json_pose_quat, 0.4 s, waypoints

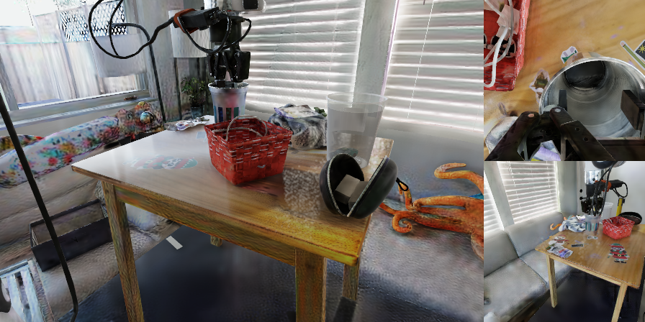R 547 96 129, 0 -1 -100, 8 100 -1, 59. Camera 106 -439 248, 61 69 -39, 74 -67 -2
{"arm": {"position": [0.547, 0.096, 0.129], "rotation": [0.002, -0.042, -0.999, 0.005], "gripper": 0.059}}

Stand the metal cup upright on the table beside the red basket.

{"arm": {"position": [0.544, 0.100, 0.110], "rotation": [-0.002, -0.051, -0.999, 0.001]}}
